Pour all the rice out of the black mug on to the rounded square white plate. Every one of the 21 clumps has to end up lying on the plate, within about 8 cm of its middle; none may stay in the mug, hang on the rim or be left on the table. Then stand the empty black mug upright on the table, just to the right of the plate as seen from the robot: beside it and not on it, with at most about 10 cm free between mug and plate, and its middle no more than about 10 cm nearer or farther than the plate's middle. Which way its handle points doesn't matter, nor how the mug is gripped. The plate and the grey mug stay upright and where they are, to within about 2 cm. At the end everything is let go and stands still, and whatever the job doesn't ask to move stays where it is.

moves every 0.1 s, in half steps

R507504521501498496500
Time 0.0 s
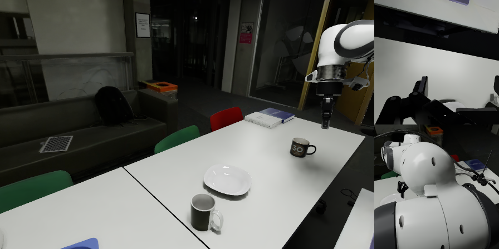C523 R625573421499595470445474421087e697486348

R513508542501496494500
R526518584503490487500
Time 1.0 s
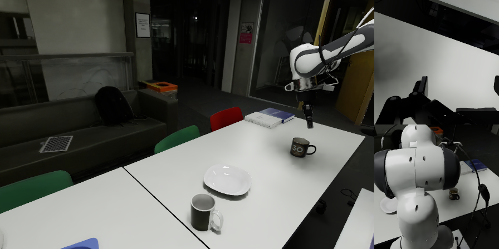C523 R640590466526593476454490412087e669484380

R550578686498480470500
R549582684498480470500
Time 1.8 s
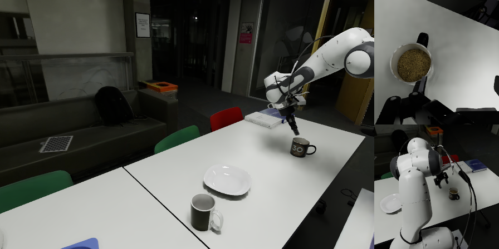C523 R653617510552583481467499406087e646509417

R523544597499490484500
R514518565498492490500
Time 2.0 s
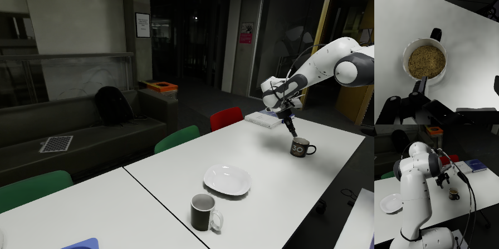C523 R654622516555582482469500405087e644516422

R509498541498496492500
R507486525497496495500
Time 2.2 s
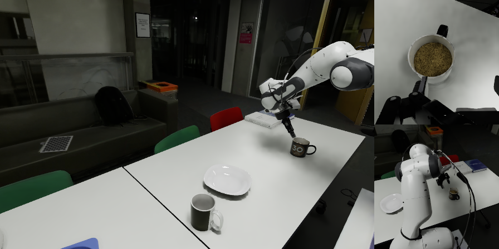C523 R654623519556581483470501405087e643518424

R507482515497498495500
R508482510
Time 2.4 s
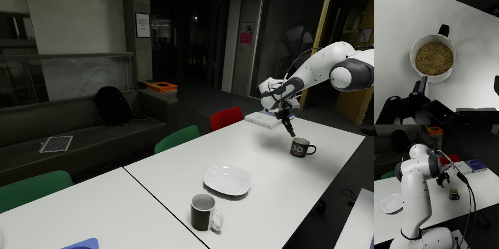C523 R654622519556581483470501405087e643519424

R510486508
R509492506
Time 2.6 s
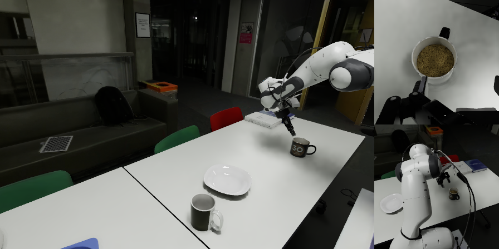C523 R654621520557580483470500405087e643519424

R507498505
R503500503
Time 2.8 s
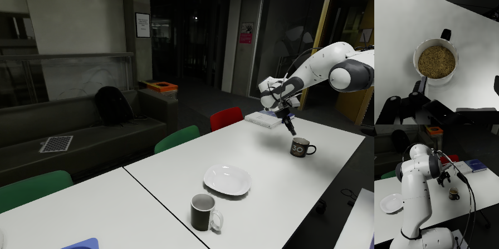C523 R655621520558580482470500404087e643520425

hold
hold
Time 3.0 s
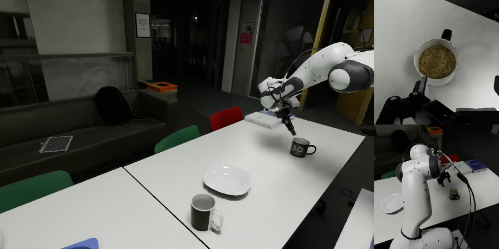C523 R655621520558580482471500404087e643520425

hold
hold
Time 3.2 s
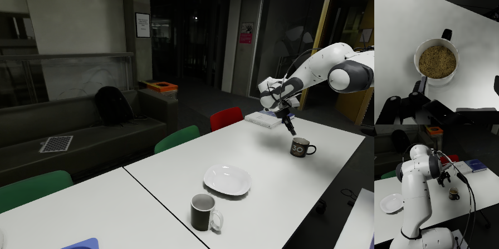C523 R655621520558580482471500404087e643520425

hold
R518506488497506495500
R534512478494512489500
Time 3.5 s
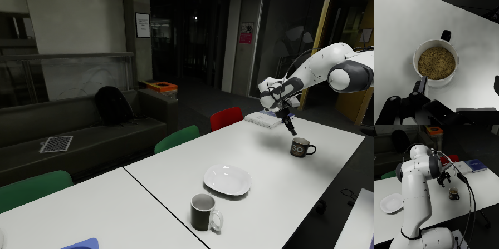C523 R656621519559579481470499405087e643521425

R553530472489524476478
R563548470486534464478
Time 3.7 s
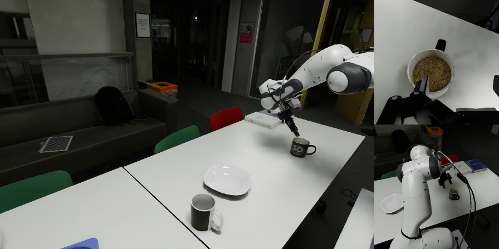C523 R661622516562574474465497407080e643523427

R551572481491532465463
R535590493495526468473
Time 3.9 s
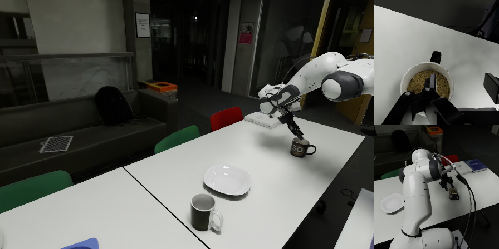C523 R665626514566567466457496410061e642530430

R517580503500516480469
R504560507504510489479
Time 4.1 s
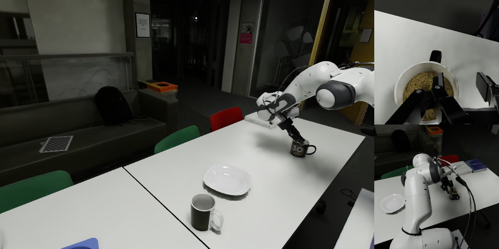C523 R667633513569563463455497411042e641537433

R496530509505508495488
R493508508506508499500
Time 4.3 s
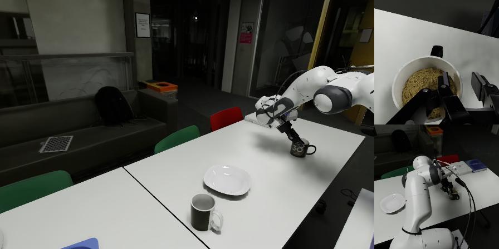C523 R667636514570562463455498411034e640540434

R493498506506508501500
R495498503506508501500
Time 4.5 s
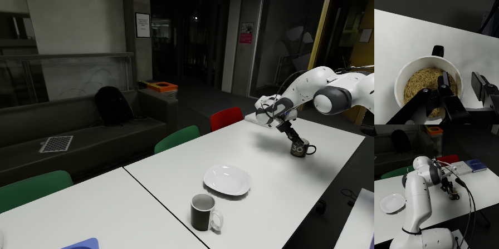C523 R667635514570562463455498411034e640540434

R494502501506508501500
R495504497504508501500
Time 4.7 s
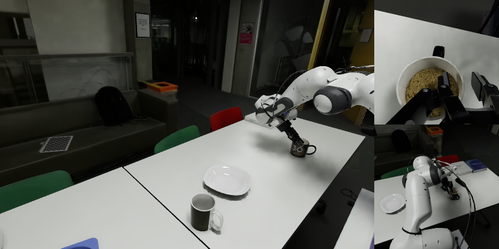C523 R667635515570562463454499411034e641540434

R495506497504506501500
R495508497
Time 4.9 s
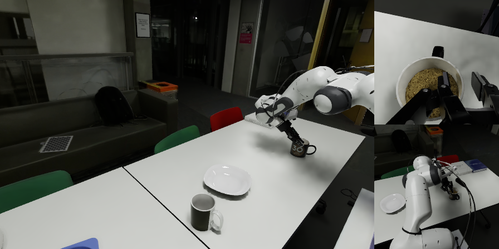C523 R667635514569562463453500412034e641540434

R495506497
R498504498
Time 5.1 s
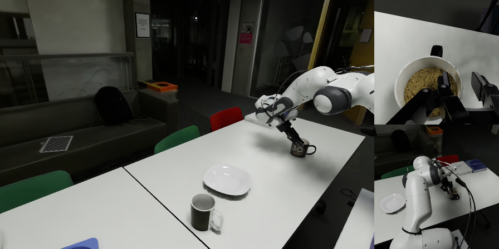C523 R667635514569562463452500412034e641540434

hold
hold
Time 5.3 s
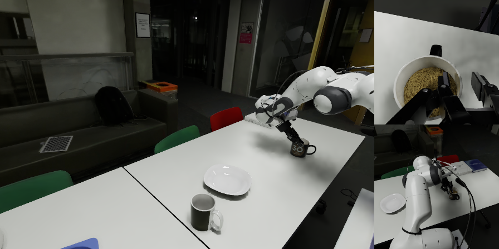C523 R666635514568563462452500412034e641540434

hold
R500500502500500500466
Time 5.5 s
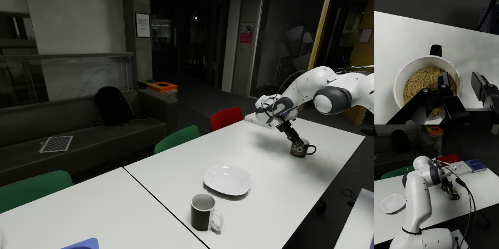C523 R666635514568563462452500412034e641540434

R500498502500500500466
R500498502500500500468
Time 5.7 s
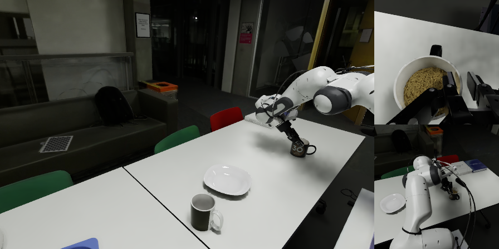C523 R666635514568563462452500412018e641540434

R500500502500500500478
R496484499500500500487
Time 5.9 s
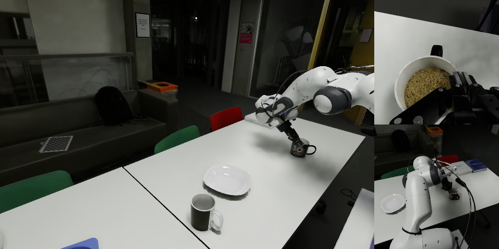C523 R667635514568563462452500413006e641540434

R493470497500498500494
R474444483502496500494
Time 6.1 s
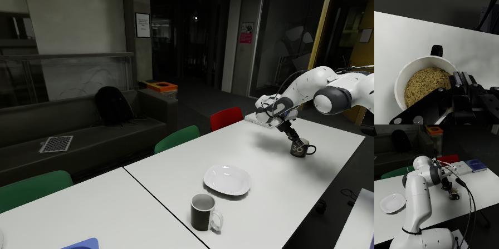C523 R666635514568563463452500412006e640540434

R455418469505494497494
R422400439505488497494
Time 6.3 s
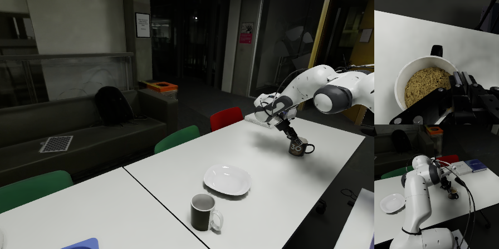C523 R663633514568564464453501412006e639538432

R397390411507482494494
R384396388505478495494
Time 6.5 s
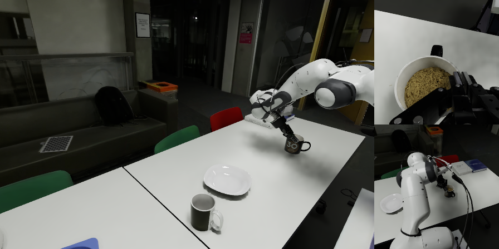C523 R653627509569565468456503410006e636532427

R384408375503476493494
R387424373501474494494
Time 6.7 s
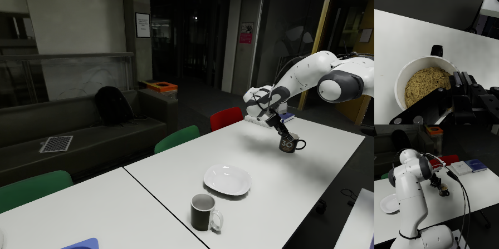C523 R642622502571565472461503408006e631525421

R393438373501474494494
R396446377499474496494
